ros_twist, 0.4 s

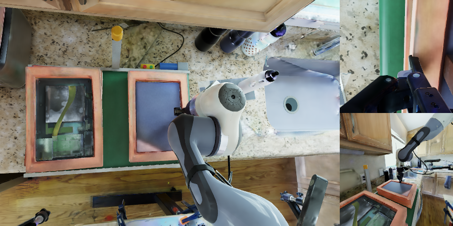R 551 -64 135, 0 1 -100, 0 100 1, 24. Camera 452 199 934, 13 -25 -96, -4 -97 24

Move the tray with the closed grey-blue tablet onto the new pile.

twist: {linear: {x: 0.001, y: 0.001, z: 0.001}, angular: {x: 0.00, y: 0.00, z: 0.00}}
gripper: {position: 0.000}
